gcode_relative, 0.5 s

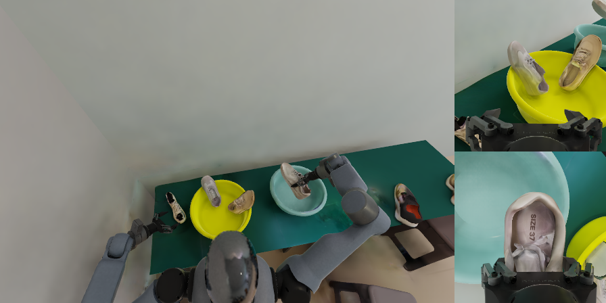R 523 -392 267, 14 48 -86, -66 69 28, 80. L 321 325 257, 60 -55 -58, -63 -77 9, 103. Camera -41 -4 1304, 62 2 -78, 1 -100 -3

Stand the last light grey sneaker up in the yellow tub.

T1 G91 G1 X-22.5 Y235.7 Z57.7 A-4.7 B-3.1 C40.1 S39.9
T2 G91 G1 X0.0 Y0.0 Z0.0 A0.0 B0.0 C0.0 S102.7
